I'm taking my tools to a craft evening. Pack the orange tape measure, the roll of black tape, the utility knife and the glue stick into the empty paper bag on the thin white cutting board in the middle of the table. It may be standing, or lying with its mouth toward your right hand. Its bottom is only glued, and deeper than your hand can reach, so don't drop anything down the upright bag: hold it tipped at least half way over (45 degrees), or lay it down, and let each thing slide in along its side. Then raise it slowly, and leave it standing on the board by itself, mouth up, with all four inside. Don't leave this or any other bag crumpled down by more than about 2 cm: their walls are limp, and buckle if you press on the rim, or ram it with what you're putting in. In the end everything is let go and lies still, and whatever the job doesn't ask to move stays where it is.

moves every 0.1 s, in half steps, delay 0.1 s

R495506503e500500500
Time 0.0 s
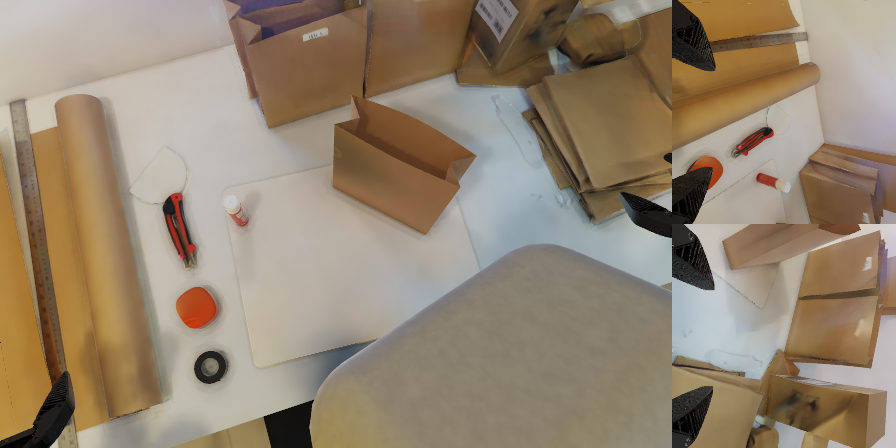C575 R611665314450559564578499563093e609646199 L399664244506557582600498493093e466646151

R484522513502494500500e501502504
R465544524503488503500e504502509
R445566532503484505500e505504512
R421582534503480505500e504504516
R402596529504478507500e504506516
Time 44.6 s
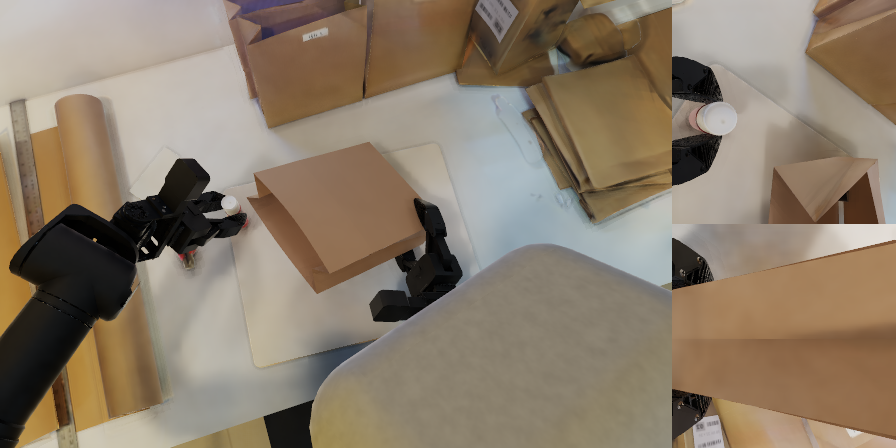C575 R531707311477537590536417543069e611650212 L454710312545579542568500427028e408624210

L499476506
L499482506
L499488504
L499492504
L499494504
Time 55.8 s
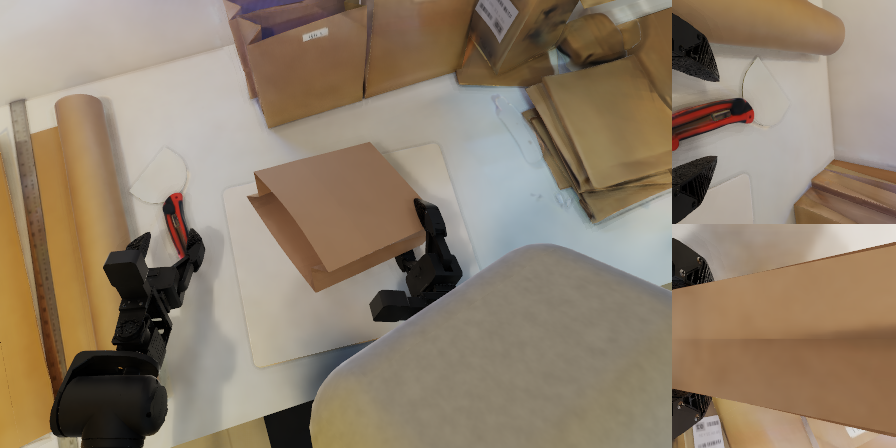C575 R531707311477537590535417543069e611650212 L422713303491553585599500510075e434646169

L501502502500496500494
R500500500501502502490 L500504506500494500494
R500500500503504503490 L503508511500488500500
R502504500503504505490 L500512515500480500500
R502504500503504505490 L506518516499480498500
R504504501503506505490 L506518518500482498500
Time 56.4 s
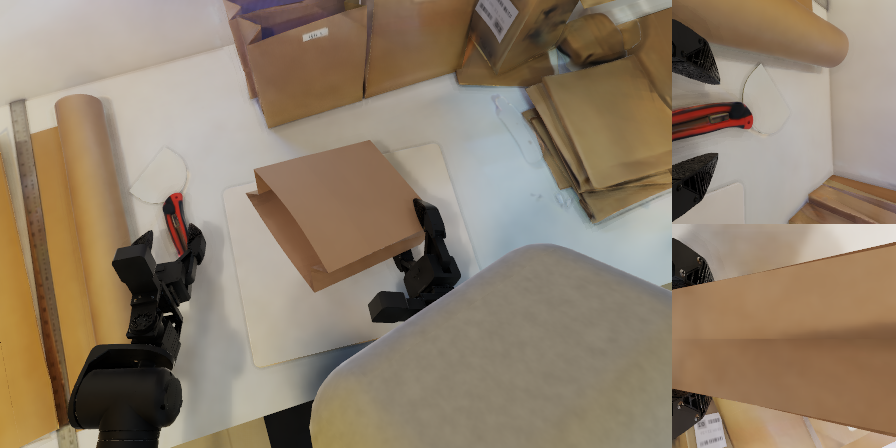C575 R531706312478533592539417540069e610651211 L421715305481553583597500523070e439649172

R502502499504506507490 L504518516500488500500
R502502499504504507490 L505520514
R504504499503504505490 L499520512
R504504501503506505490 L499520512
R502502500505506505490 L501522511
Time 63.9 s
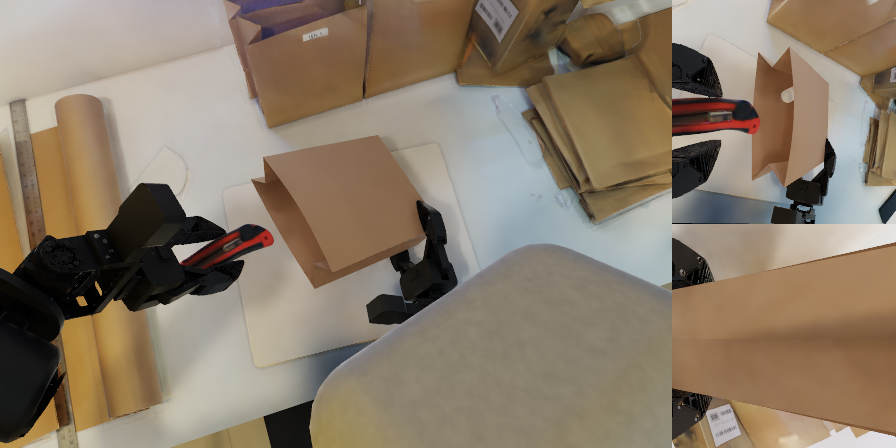C575 R531707311482527595548419532069e608651211 L465659282550580533555500417044e400610190

L517514515
L517514515
L517514513
L517512513502498500490
L517514515
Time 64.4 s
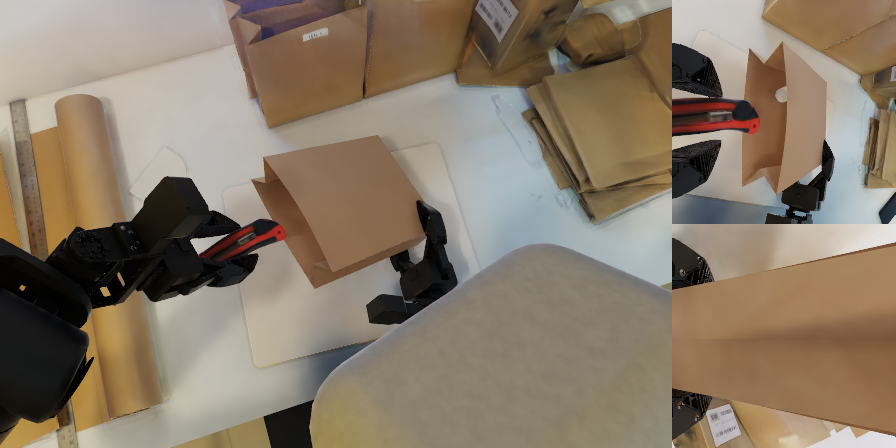C575 R531707311482527595548419532069e608651211 L468663285550580533555500417044e402615195

L519512513e504508524
L519512513e502504523
L517512513
L517514513
L517514513
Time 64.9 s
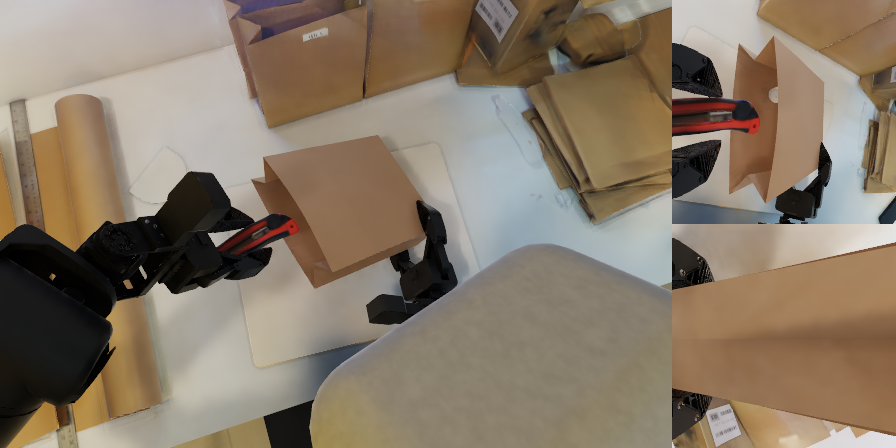C575 R531707311482527595548419532069e608651211 L473666288550580534556501417044e403619199

L517514513
L519512513
L517512513
L517512515e504502524
L517514515e504500524
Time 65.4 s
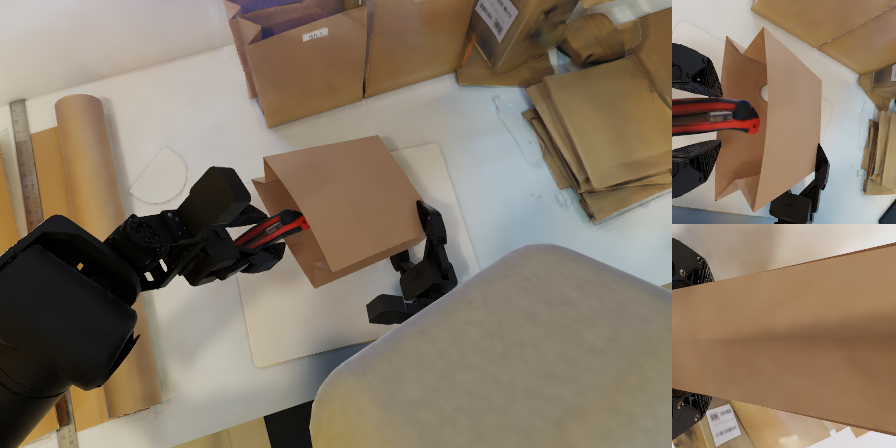C575 R531707311482527595548419532069e608651211 L477669291550580534556501417044e406622204

L517514513
L520514511
L517514513
L517512513
L517512515
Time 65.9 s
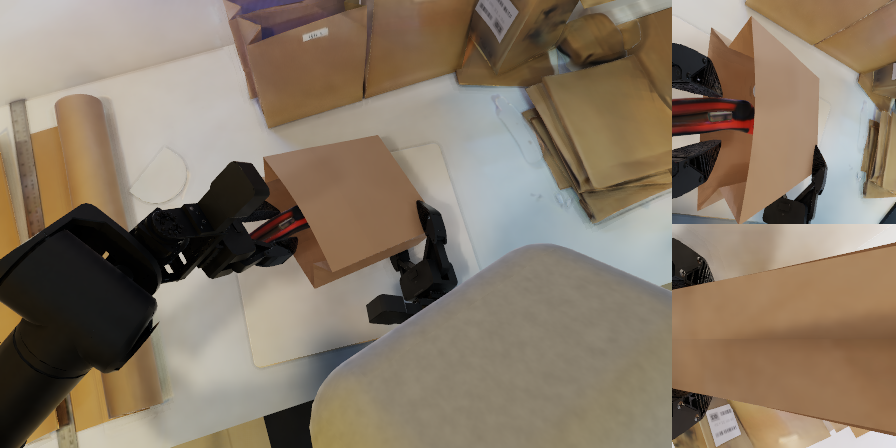C575 R531707311482527595548419532069e608651211 L481673294550580534556500417044e408624208

L519512515e506500524
L517514513e505498522
L517514513
L517512513
L517510513
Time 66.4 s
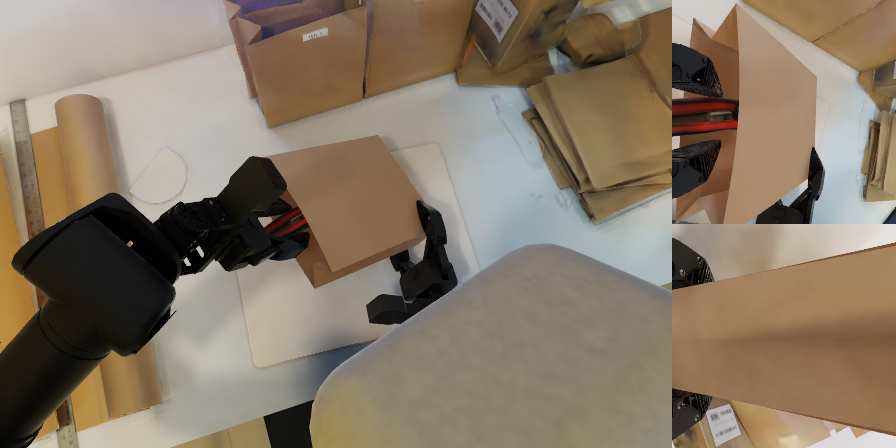C575 R531707311482527595548419532069e608651211 L486676297550580534556500417044e410626212

L512508509
L509506506
L503504505500500502514e498492510
L501502504500500502512e496490507
L499498504502500500510
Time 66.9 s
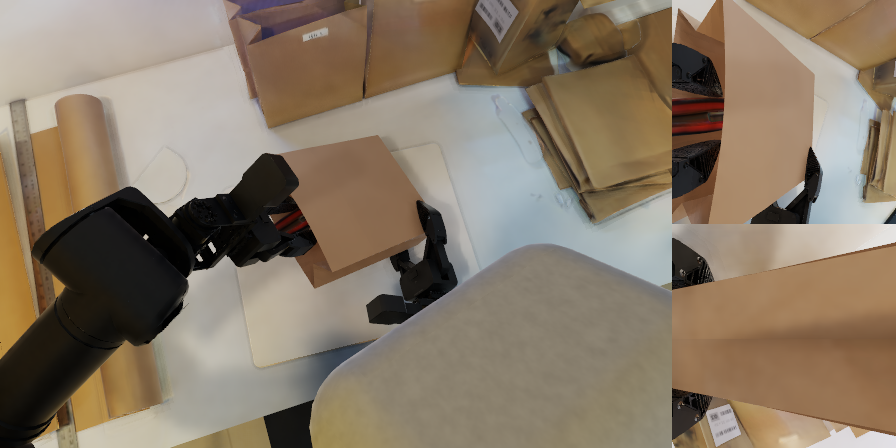C575 R531707311482527595548419532069e608651211 L488678298550580533556500417047e411627215

hold
hold
hold
hold
L496500499
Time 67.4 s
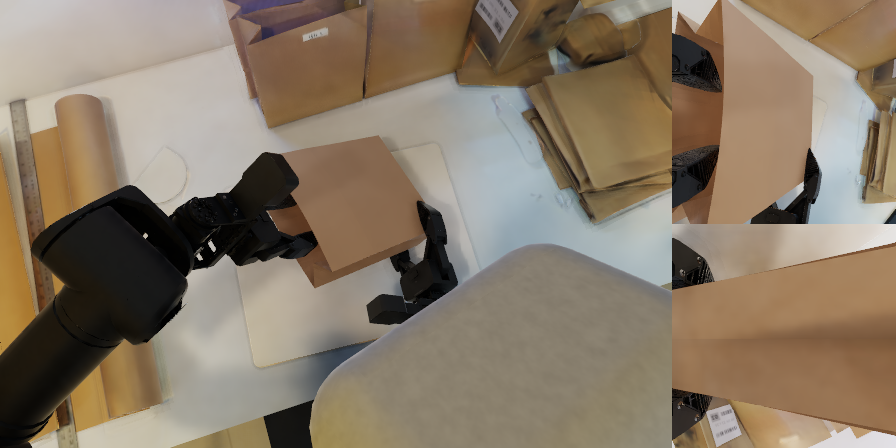C575 R531707311482527595548419532069e608651211 L488678298549580534556501417054e410626215

L495496497
L491492494
L489488493
L487486493
L486484490
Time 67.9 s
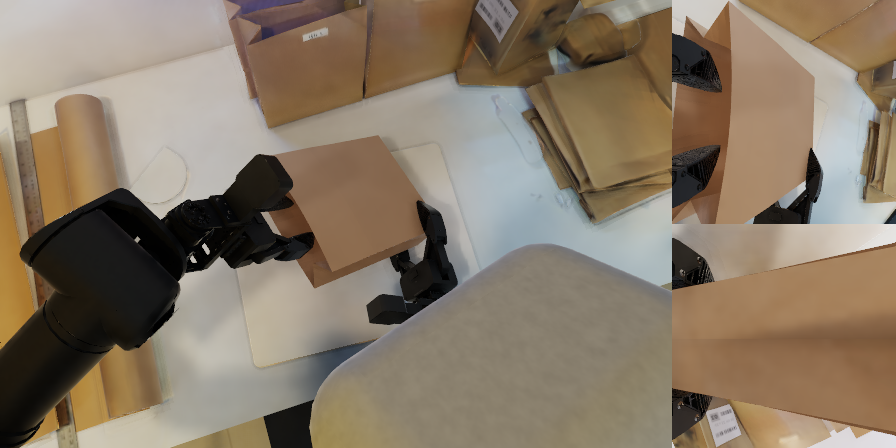C575 R531707311482527595548419532069e608651211 L486676297549580534556501417054e409624213

L486484490e483476492
L486486490e483474492
L483486494
L483486492
L485482492
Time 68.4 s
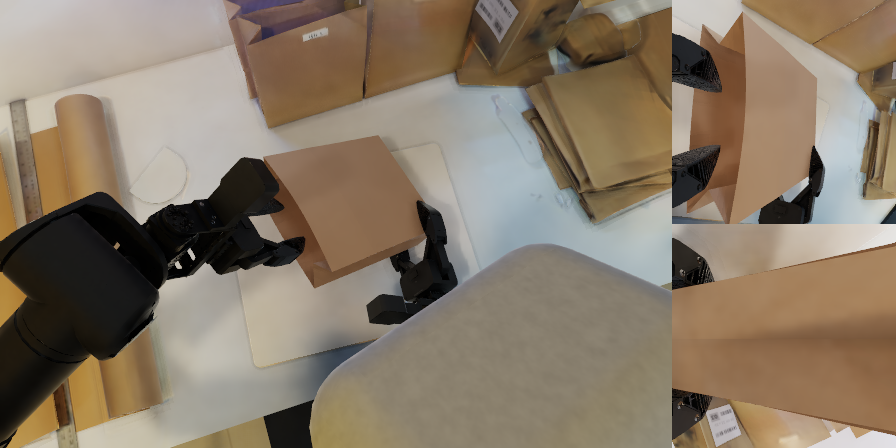C575 R531707311482527595548419532069e608651211 L483673295549580534556501417054e406620211

L487482493
L487482493
L487482493
L489482493
L491482494e489476495
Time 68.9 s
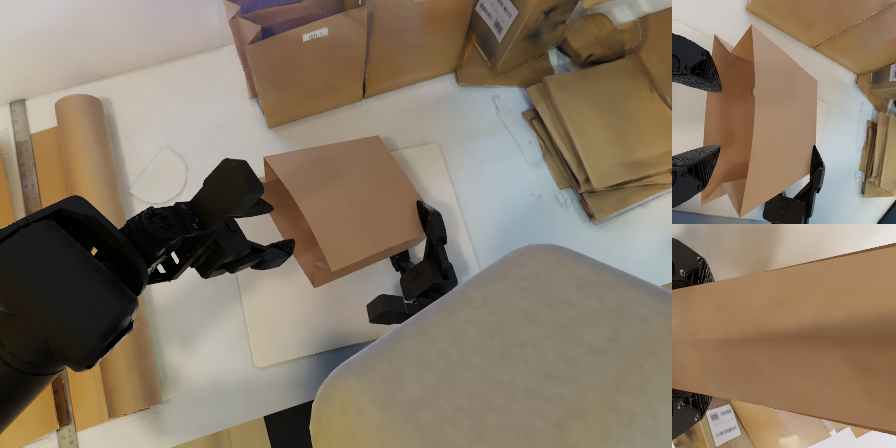C575 R531707311482527595548419532069e608651211 L479668293549580534556501417054e403616208

L491488496e488476497
L490492500
L497498497
hold
hold
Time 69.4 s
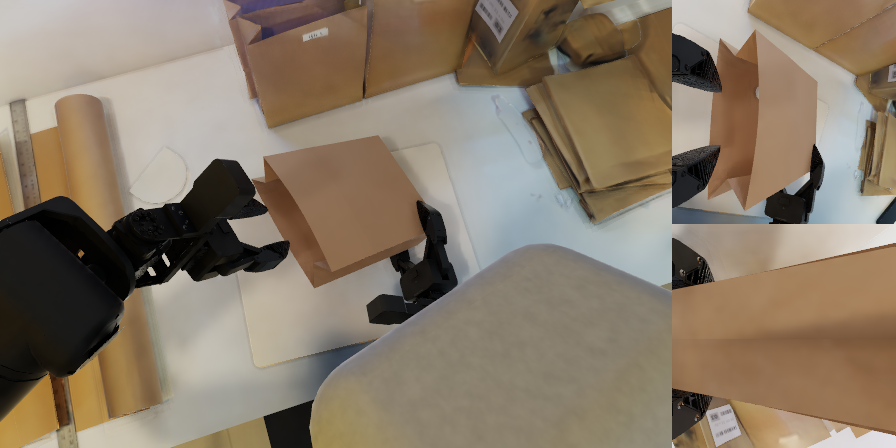C575 R531707311482527595548419532069e608651211 L478667292549580534556501417054e402613207

hold
R500504500 L498496500
R500506500500500502490 L496492499
R502516499499500506490 L492486498
R504522499496502507490 L491482496
R509526498495502505490 L487480495
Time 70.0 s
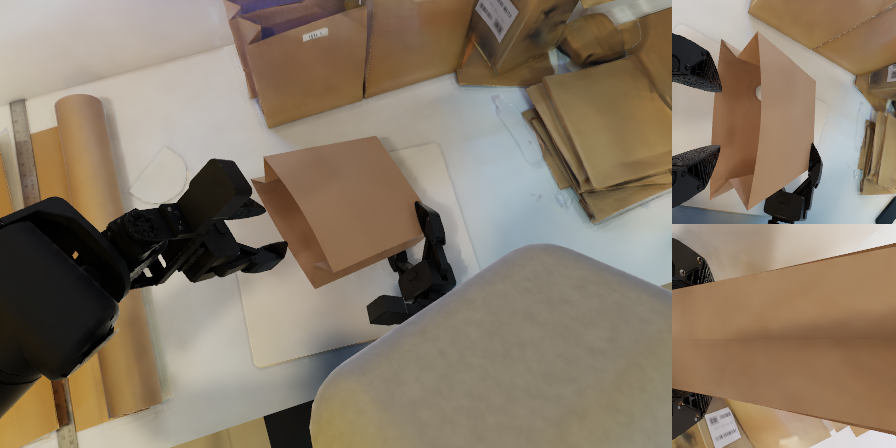C575 R531708311480526594551420533069e608651211 L477665291549580534556501417054e401612206

R507526498494500507490 L487478495
R507522496493500511490 L487478495
R509518496491502510490 L487478495
R509512496491502512490 L485480494
R505508495490500514490 L485478494
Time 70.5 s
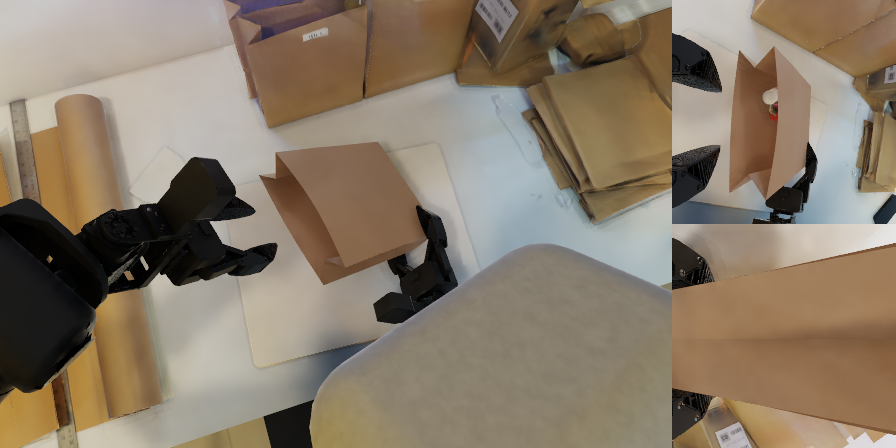C575 R531712310478530593558427537069e609651211 L474660289549580534556501417054e400608204

R507506496490500514490 L487478495
R508508494490502516490 L489480495
R507506498494502509490 L493488496e493480494
R505508495494500509490 L494492499e495482497
R505508495493500513490 L494494499
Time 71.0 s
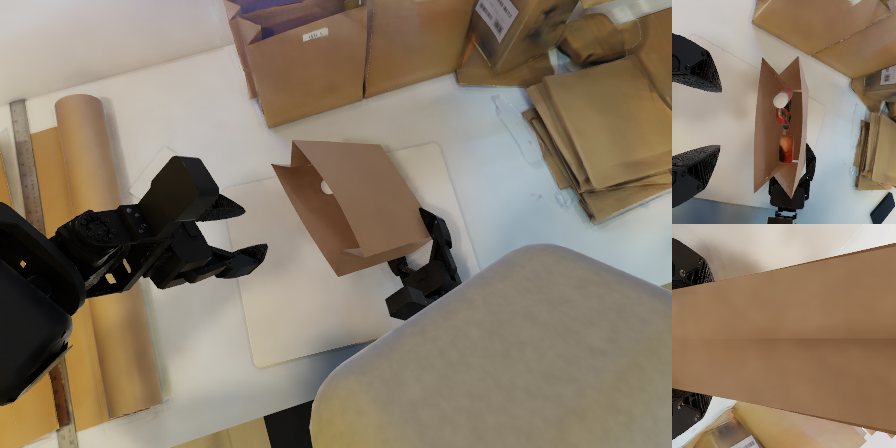C575 R532713310475533591567438541069e612649210 L472656288550580534556501417054e398604201

R507508496490500514490 L496496499
R507510496490500514490
R507508496490500516490
R508510494490500516490
R508512494490502514490
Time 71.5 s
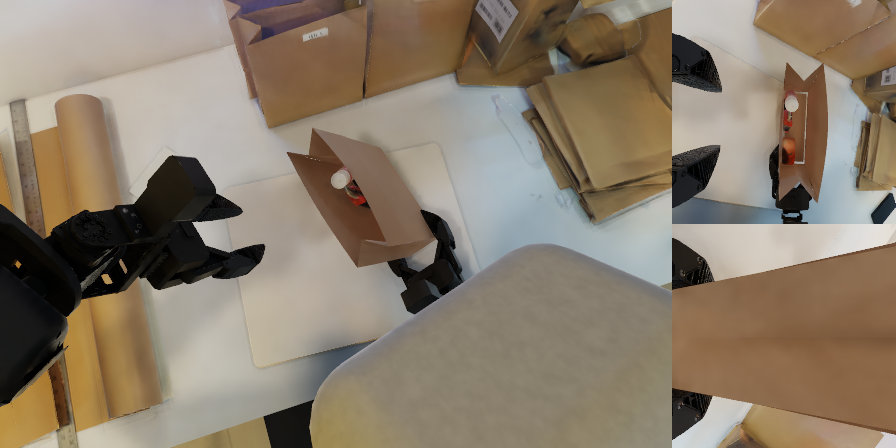C575 R532714309470536588575451545069e614648209 L471656288549580534556501417054e398603201

R506512493490502514490
R506512493488500514490
R507510496490500516490
R507508498490500516490
R507512498490500514490
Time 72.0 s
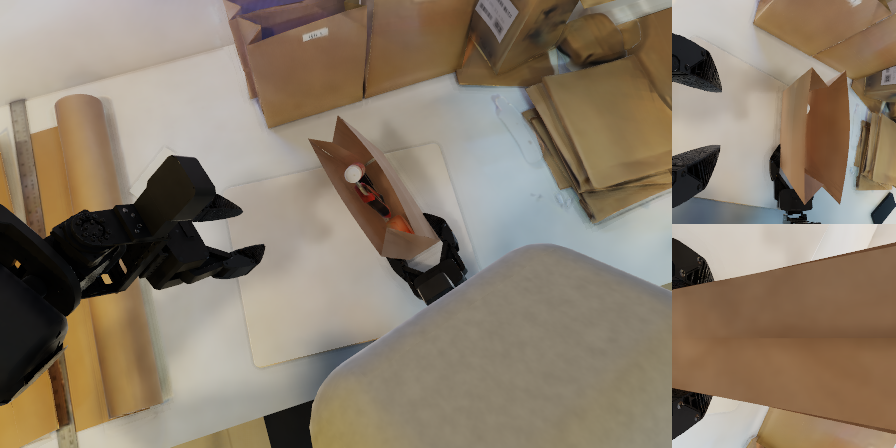C575 R532716308465539585581466548069e616646208 L471656288549580534556501417054e398603201

R507512498490500514490
R506510500490500516490
R506510500490500516490
R506512500490500514490
R506512500490500514490
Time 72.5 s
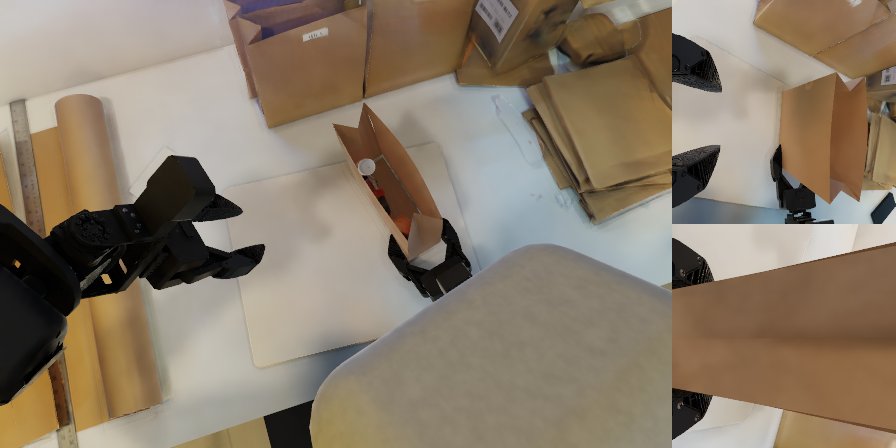C575 R533718307459540582585484550069e618646208 L471656288549580534556501417054e398603201

R506510500490502516490
R506510500490502514490
R504512499490500514490
R502510499493500511490
R504512501
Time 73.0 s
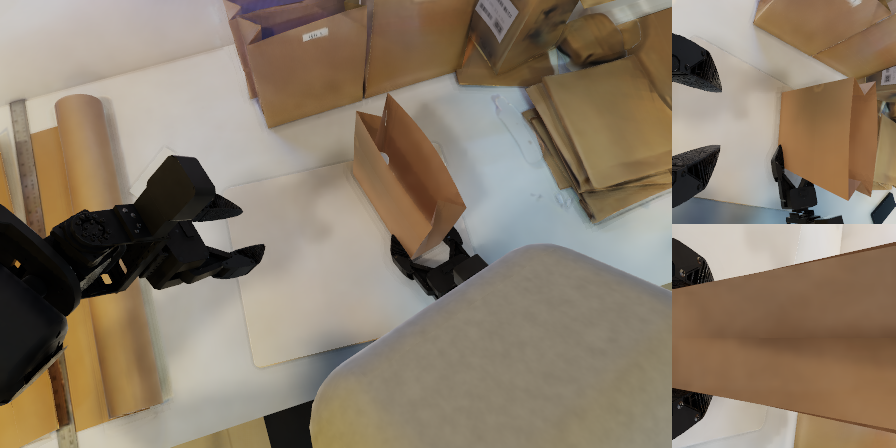C575 R534719307455541579586497550069e618645208 L471656288549580534556501417054e398603201

R500510500497500503490
R500508500
R500508500
R500510500
R500506500
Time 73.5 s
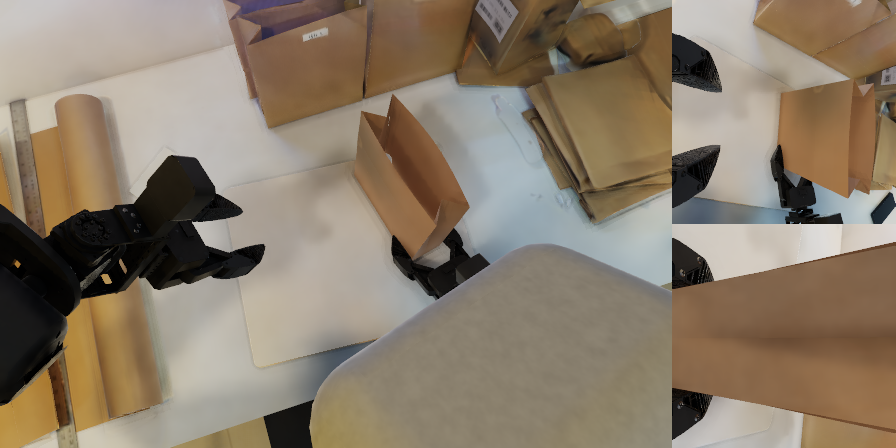C575 R534722307455541579587499550069e617646209 L471656288549580534556501417054e398603201

R498504500
R498506500
R499506498
R499504498
R499504498
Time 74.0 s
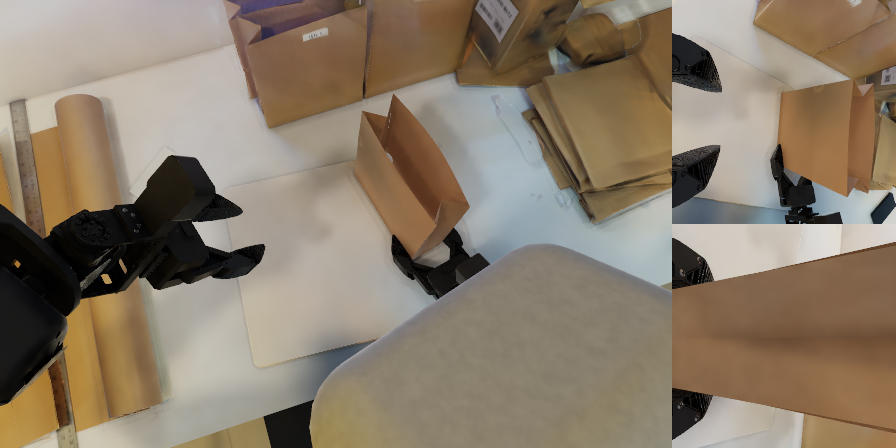C575 R534722308455541579587499550069e616646209 L471656288549580534556501417054e398603201

R499504498
R499504496
R499504496
R499504498
R499504498
R500504498
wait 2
R500502498500500500522
R500502498500500500522
R500502498500500500519
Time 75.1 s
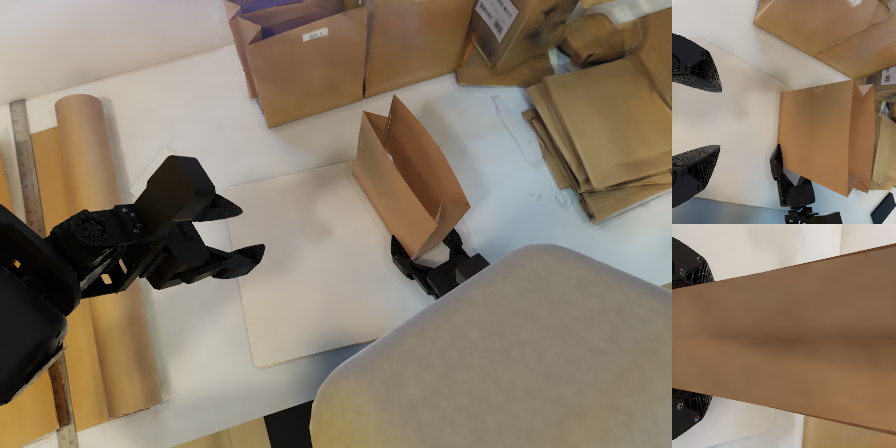C575 R534722308454541579587500550074e616647209 L471656288549580534556501417054e398603201

R500500500500500500510
hold
hold
hold
hold
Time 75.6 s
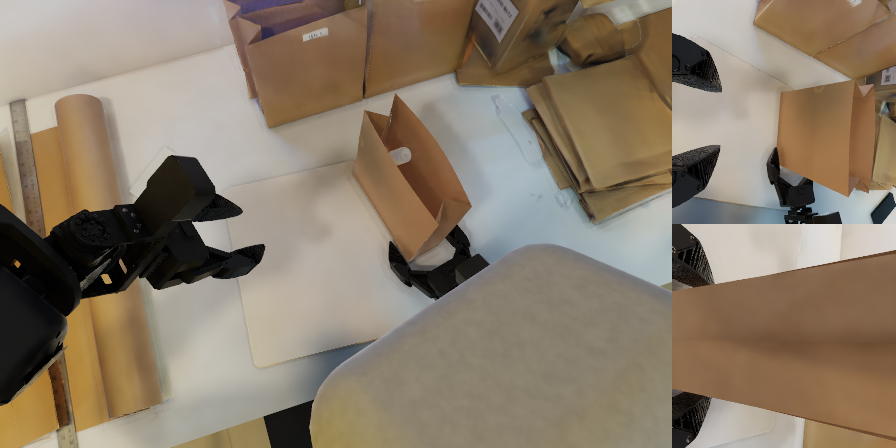C575 R534722308454541579587500550090e616646209 L471656288549580534556501417054e398603201

R502498499
R503498495
R509498488
R512498484
R515496483
R515496483
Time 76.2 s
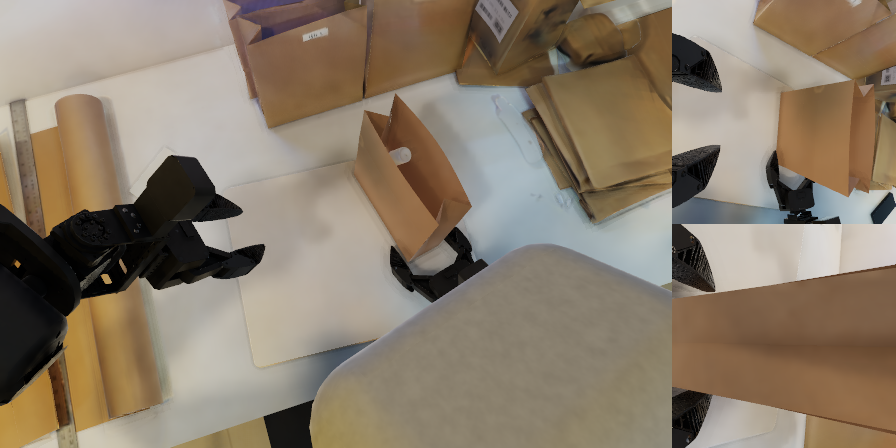C575 R534722305454541579586500550090e617645207 L471656288549580534556501417054e398603201

R516496483
R516496483
R516494483
R517494482
R517496482
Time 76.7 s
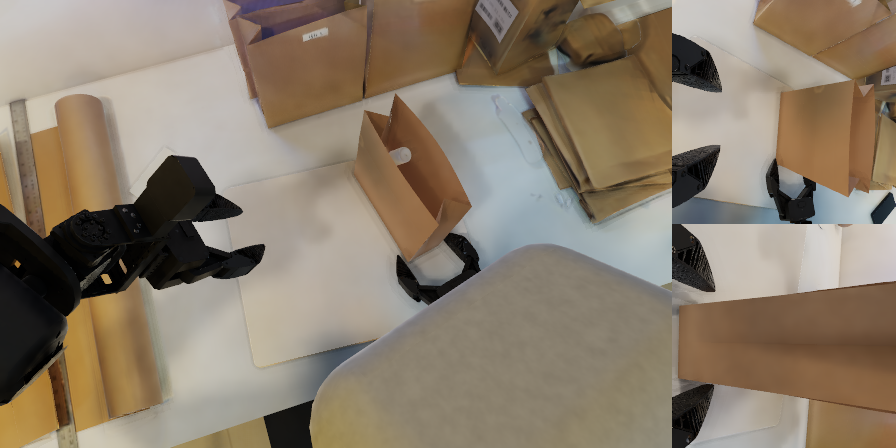C575 R537721300454541579586500550090e620642205 L471656288549580534556501417054e398603201

R516496483
R516496483
R516494483
R511498490
R510496492
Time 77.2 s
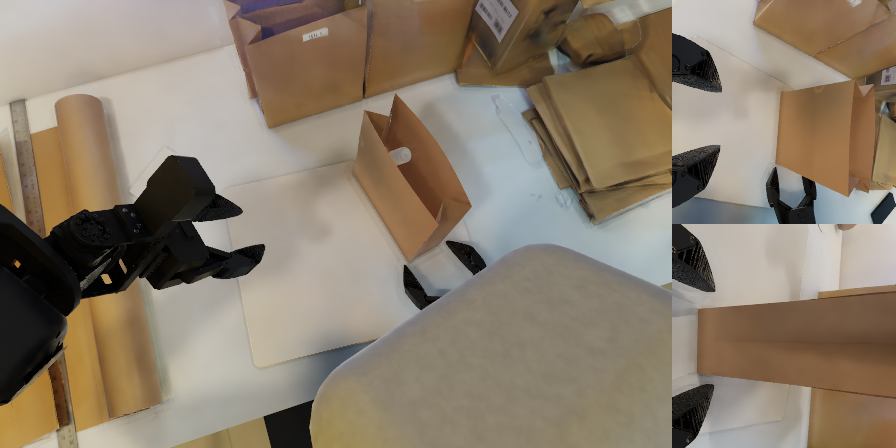C575 R540720295454541579586500550090e622640202 L471656288549580534556501417054e398603201

R511492490
R511494490
R511492490
R513488489
R516488485
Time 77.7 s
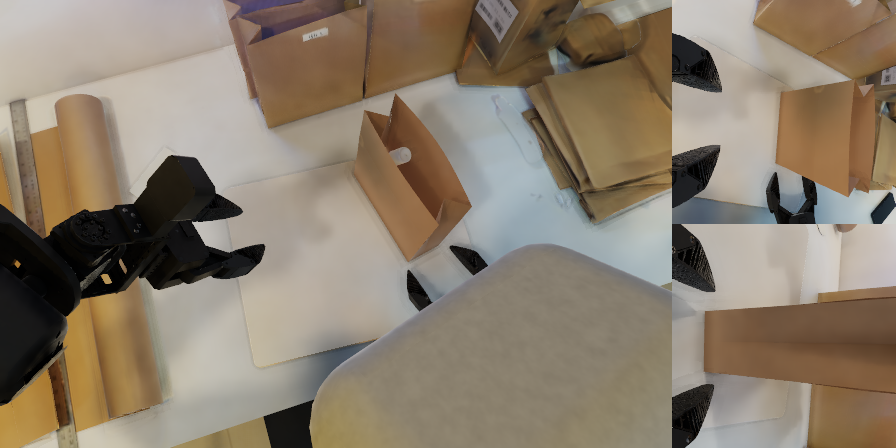C575 R541718293454541579586500550090e624637201 L471656288549580534556501417054e398603201

R516488485
R514490487
R512488486
R511492490
R510494494
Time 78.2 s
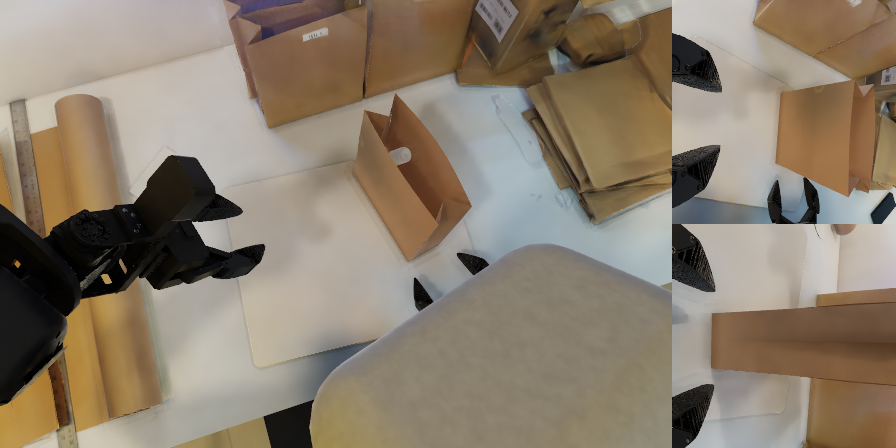C575 R544715288454541579586501550090e627634199 L471656288549580534556501417054e398603201

R506496500
R504498501
R503498503
R503498503
R505500503
R506500501
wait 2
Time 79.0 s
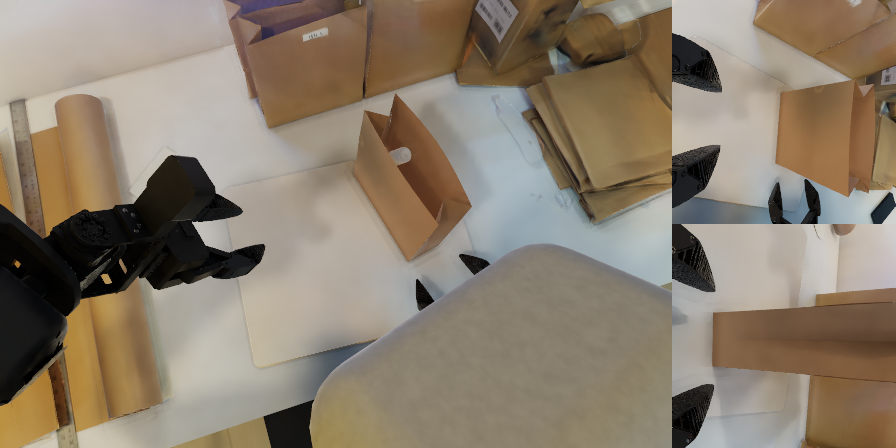C575 R545715288454541579586500550090e627633198 L471656288549580534556501417054e398603201

hold
hold
hold
hold
hold
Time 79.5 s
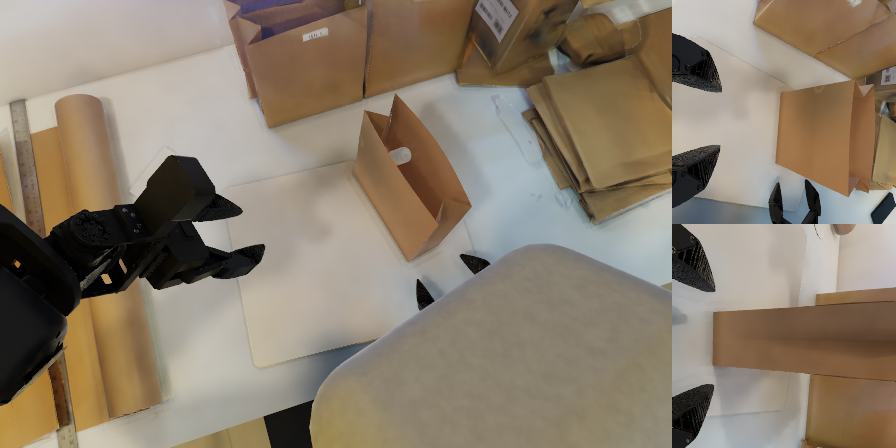C575 R545715288454541579586500550090e627633198 L471656288549580534556501417054e398603201

hold
hold
hold
hold
hold
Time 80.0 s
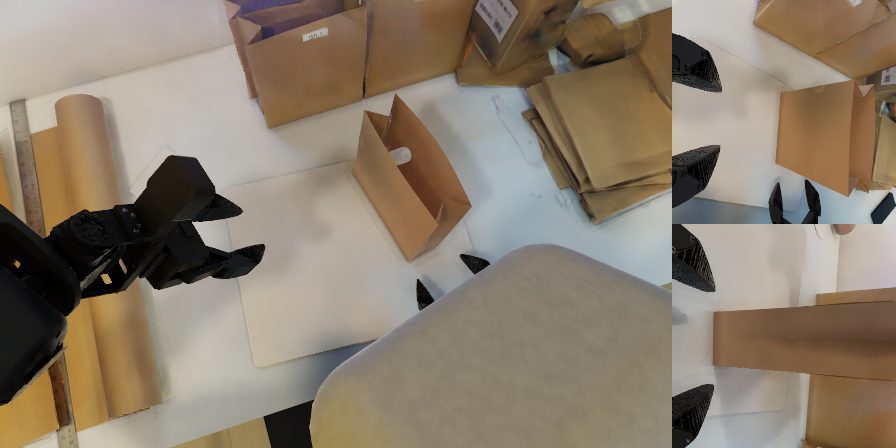C575 R545715288454541579586500550090e627633198 L471656288549580534556501417054e398603201

hold
hold
hold
hold
hold
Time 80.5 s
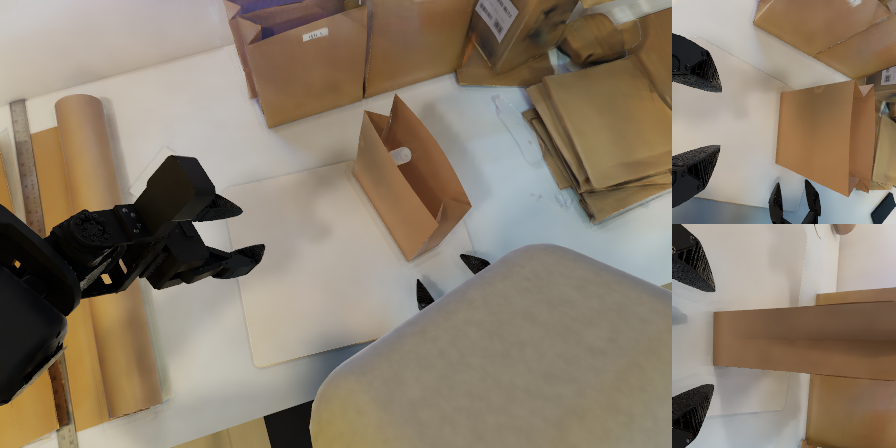C575 R545715288454541579586500550090e627633198 L471656288549580534556501417054e398603201

done
